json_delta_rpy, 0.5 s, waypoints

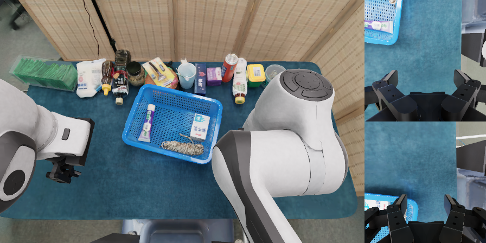R 361 -180 274, -11 0 -99, -99 2 11, 56. L 329 250 314, 0 1 -100, -100 0 0, 85. Camera 231 -21 843, 37 3 -93, 7 -100 0

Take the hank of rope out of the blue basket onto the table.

{"right": {"position": {"x": 93.1, "y": 165.4, "z": -117.8}, "rotation": {"roll": 0.9, "pitch": 16.5, "yaw": -8.5}}}
